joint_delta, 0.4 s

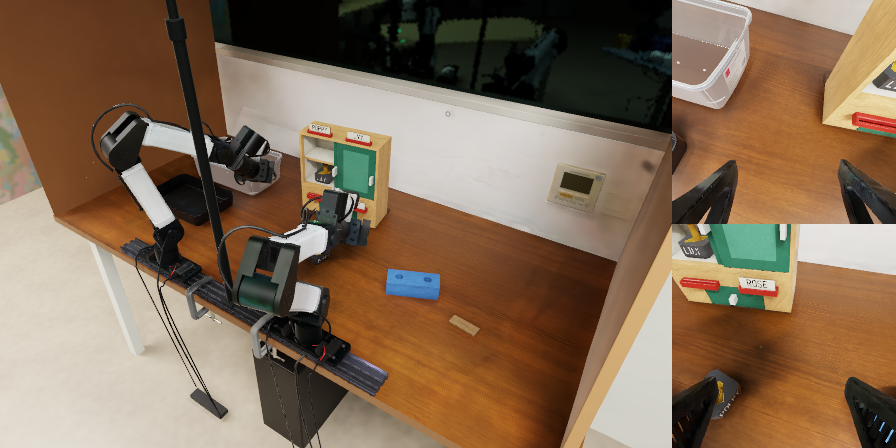R joints 14 44 20 -6 -1 -1, 280 -176 163, 84 23 -50, 26 -96 1, 92. L joints -20 75 45 -16 -26 -30, 355 192 170, 74 17 -65, 30 -95 8, 70. Camera -598 -742 901, 67 47 -57, 57 -82 -1

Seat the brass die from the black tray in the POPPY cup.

R500500500500500500501 L587428459361601506499
